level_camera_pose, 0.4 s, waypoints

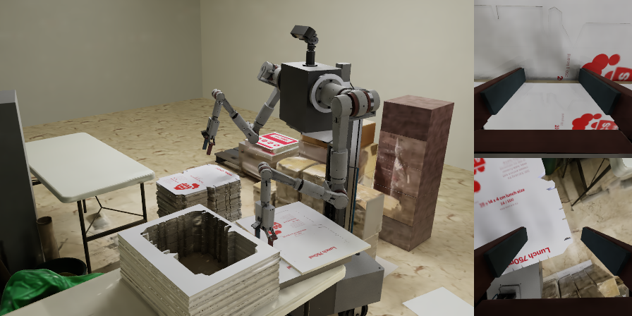R -170 779 2222, -26 96 -7, -31 -1 95, 78. L 108 940 1517, -1 100 -1, -53 0 85, 78. Camera 973, 0 34 94, 100 0 0
R458695806474596493469499595078 L527735629499600499447500585078

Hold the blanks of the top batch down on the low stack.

R458695804475596492469500595038 L526734629498600497446501584078
